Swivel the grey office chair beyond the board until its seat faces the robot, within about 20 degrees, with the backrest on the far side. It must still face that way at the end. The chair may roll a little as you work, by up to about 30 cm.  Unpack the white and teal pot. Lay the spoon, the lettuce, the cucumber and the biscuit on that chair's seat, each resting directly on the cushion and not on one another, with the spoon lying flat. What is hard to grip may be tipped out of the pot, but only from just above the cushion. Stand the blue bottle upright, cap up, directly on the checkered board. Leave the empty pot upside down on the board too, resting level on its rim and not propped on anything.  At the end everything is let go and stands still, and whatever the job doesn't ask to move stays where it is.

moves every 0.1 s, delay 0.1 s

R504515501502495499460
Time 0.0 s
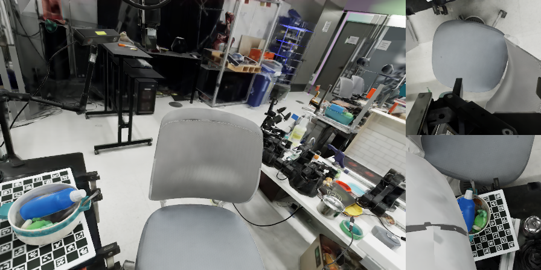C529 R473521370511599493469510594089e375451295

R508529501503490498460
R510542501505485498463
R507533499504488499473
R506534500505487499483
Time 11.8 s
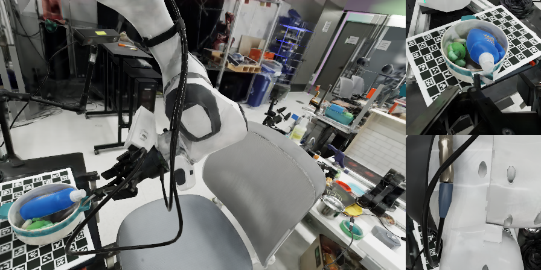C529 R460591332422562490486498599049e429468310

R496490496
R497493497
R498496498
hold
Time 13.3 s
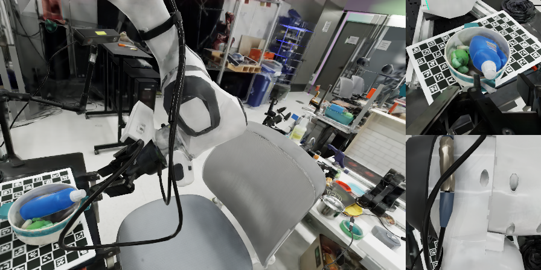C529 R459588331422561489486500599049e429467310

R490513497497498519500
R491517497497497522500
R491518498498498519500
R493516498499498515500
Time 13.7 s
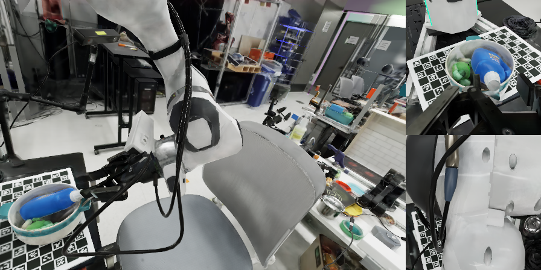C529 R453592330412545485484501599049e436473312

R494511498500499511500
R496506499501499509500
R497503499501499507500
R497502500502499506500
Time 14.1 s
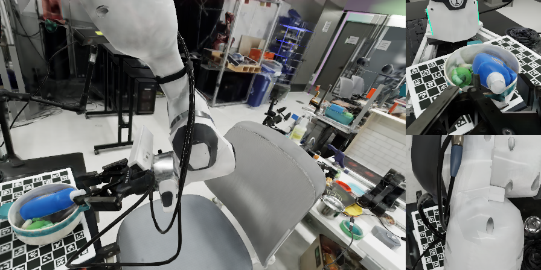C529 R450596329408536484484502599049e441479314

R496503500502499505500
R496503499502499506500
R497502499502499505500
R500501500502499504500
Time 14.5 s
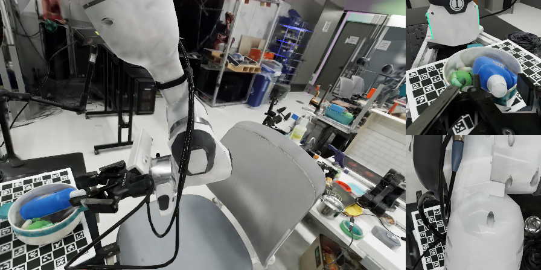C529 R448596329407533483483502599049e443481314

R502500500502500502500
R504499501503500502500
R504499501
R503499501
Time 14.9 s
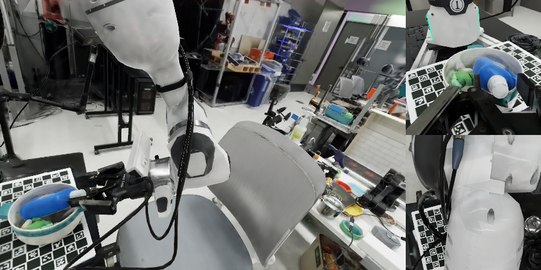C529 R448597328407531483483501598049e443482315

R503500501
hold
hold
hold
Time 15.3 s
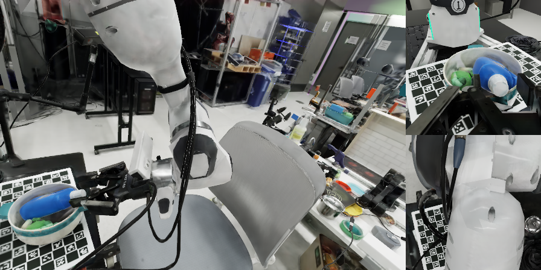C529 R449597328406531483482499598049e444483315

hold
hold
hold
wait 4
R499499501500500499460
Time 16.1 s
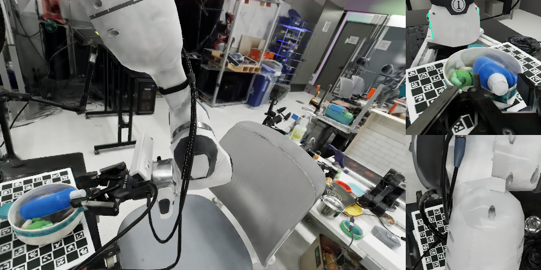C529 R449597329406530483482499598049e444483315

R499499501500500499460
R499499501500500499460
R499499500500500499464
R499499500500500499474
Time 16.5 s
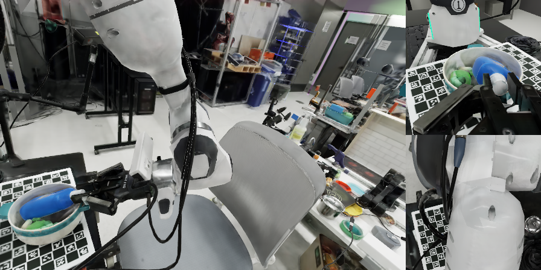C529 R449597329406530483482499598025e444483315

R499499500500500499477
R499499500500500499477
R499499500500500499477
hold
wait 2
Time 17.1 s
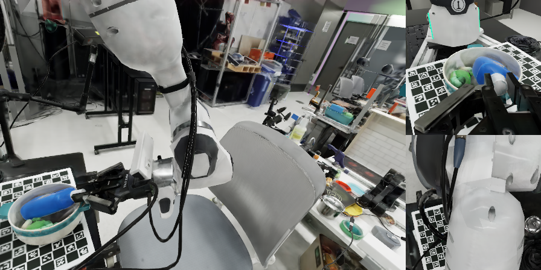C529 R449596329406531483482499598023e444483315

R498501500
R498501500
hold
hold
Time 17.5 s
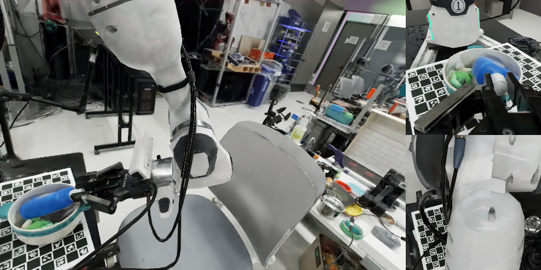C529 R448596329406531484482499598023e444482314

hold
hold
hold
R500486498501499498490
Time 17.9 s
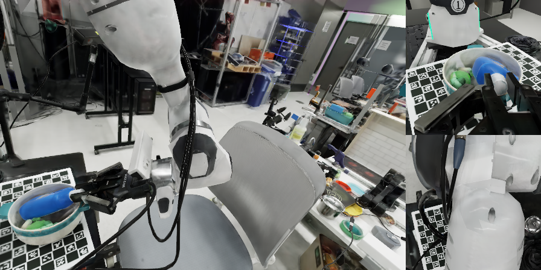C529 R448597329406531484482499598023e443481314

R500471495502497496490
R500451494505494490490
R499435492508490486490
R493433496509487482490
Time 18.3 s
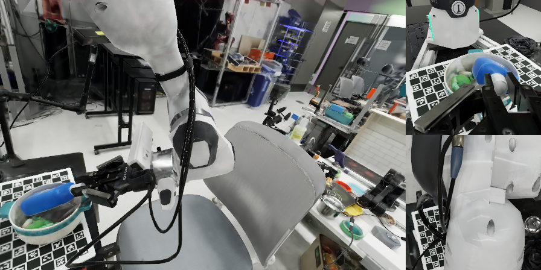C529 R449590329408536483481497598023e438476313

R487439499510484479490
R479456507510483478490
R473473513511483478490
R470485516510483478490
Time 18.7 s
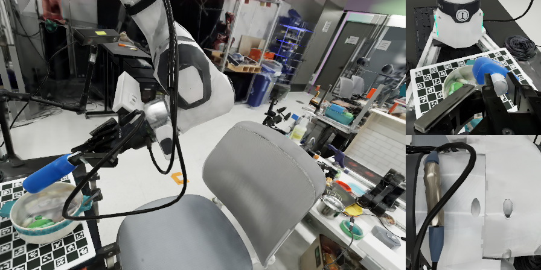C529 R446573333419555478469492595023e418461309

R470491517510483478490
R470495517511483478490
R470496517512484478490
R469498517512485479490
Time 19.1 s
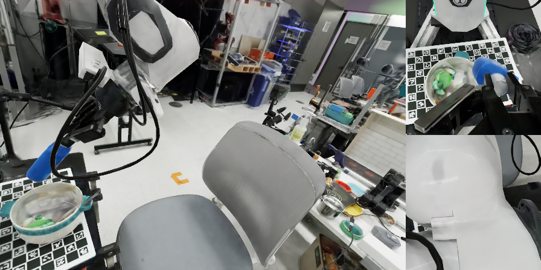C529 R438570341438574473452491588023e397453304

R469498517513485479490
R469502517513485479490
R470505516513485478490
R475517511513485478490
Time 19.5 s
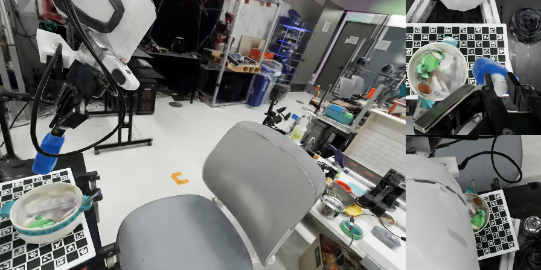C529 R427571349461589476438494578023e376451295

R480525507512485479490
R487521502509489485490
R493521499506492490490
R499519499505494494490
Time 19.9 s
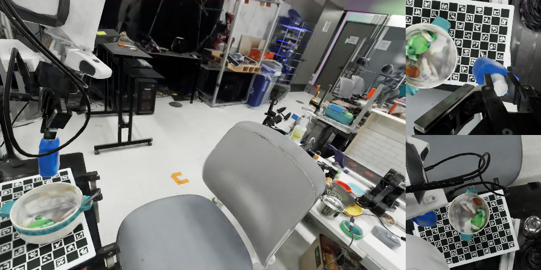C529 R422579350481596481429500570023e364453288

R501519501504495496490
R501517502503495498490
R500514504502495498490
R499512506502495499490
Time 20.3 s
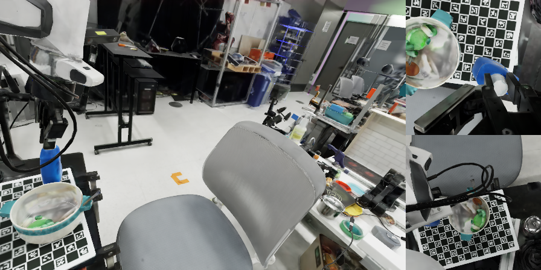C529 R422584349486598484428501569023e362454287

R499510506501495500490
R498510507501496500490
R499510507501496500490
R499511507501496500490
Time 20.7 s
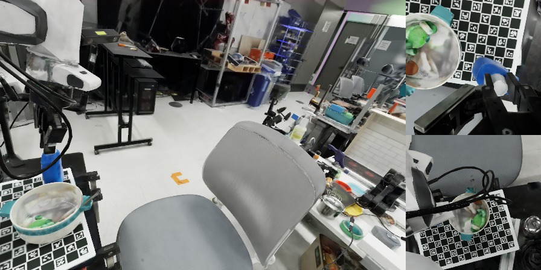C529 R422587349489598485427502568023e362454287

R498508507501496501490
R498505507501496502490
R498502507500497502490
R498502507500497502490
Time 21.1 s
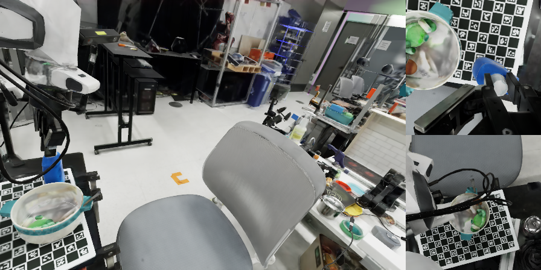C529 R422589349490598485426502568023e363453287

R498502507500497502490
R498502507500497502490
R498502507500497502490
R499502506
R499501505
R499501503
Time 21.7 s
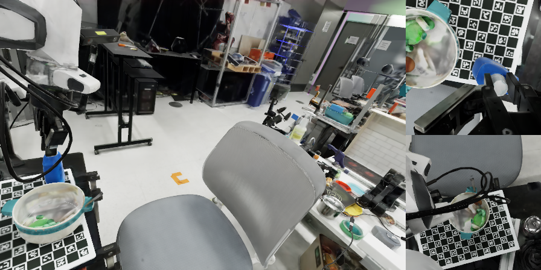C529 R422589350489598485425502566023e364453288

hold
hold
hold
hold
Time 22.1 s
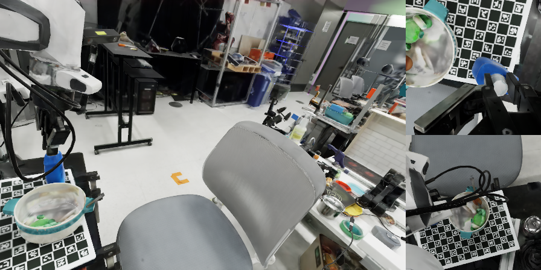C529 R422589351488598485424501565023e365453289

R500500499500500500526
R500500499500500500526
R500500498500500500526
R501499499500500499517
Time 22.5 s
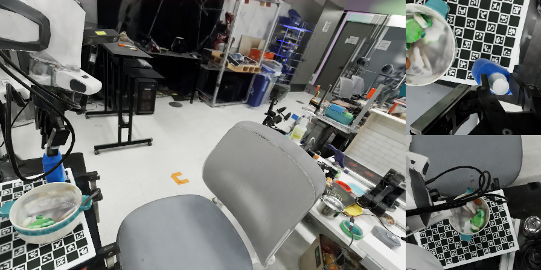C529 R421590351488598485424500565037e365453289

R502498499500500499508
R502497499
R502497499
R502497499
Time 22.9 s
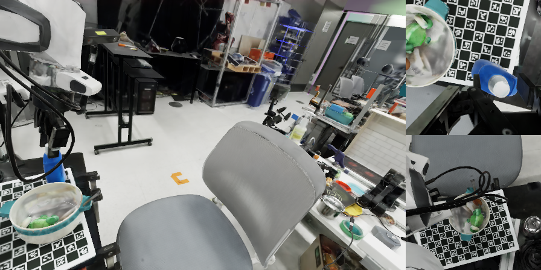C529 R421590351487598485424500565050e366453290

R502497499
R502498499
R502498499
R501499498
R501500498
R500500498
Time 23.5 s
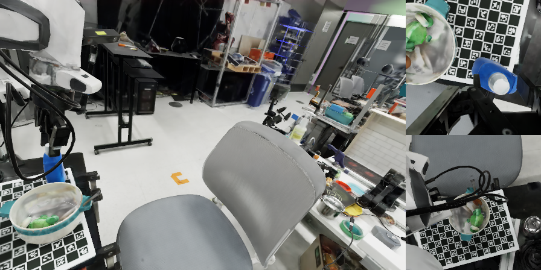C529 R422589351488598485424501565050e365453289

R500501498
R500501498
R500501498
R500500498
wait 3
R507477500
R514455502500501500500
R527456497499504502500
R538465492499507503500
